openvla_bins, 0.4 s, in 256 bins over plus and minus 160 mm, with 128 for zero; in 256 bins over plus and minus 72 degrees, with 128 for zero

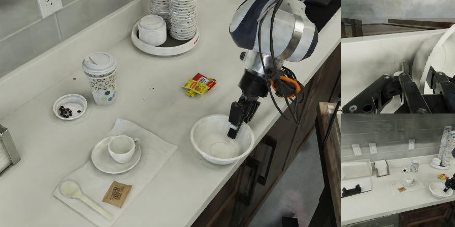R 165 49 993, -31 90 31, -53 11 -84, 24. Camera 754, 0 -71 -70

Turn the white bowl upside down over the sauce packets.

127 128 128 128 128 127 31
